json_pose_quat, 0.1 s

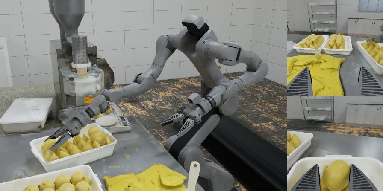R 844 -74 110, 88 6 -46, 7 -100 0, 76. L 349 265 212, 94 1 -35, 2 -100 1, 119. Base. Camera 1143 1320 865, -49 -80 -34, -85 52 0
{"right": {"position": [0.844, -0.074, 0.110], "rotation": [0.017, -0.855, -0.030, -0.518], "gripper": 0.076}, "left": {"position": [0.349, 0.265, 0.212], "rotation": [0.000, 0.822, 0.012, 0.569], "gripper": 0.119}, "base": [0.000, 0.000, 0.000]}

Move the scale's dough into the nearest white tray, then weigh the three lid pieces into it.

{"right": {"position": [0.844, -0.078, 0.109], "rotation": [0.013, -0.854, -0.031, -0.519], "gripper": 0.078}}
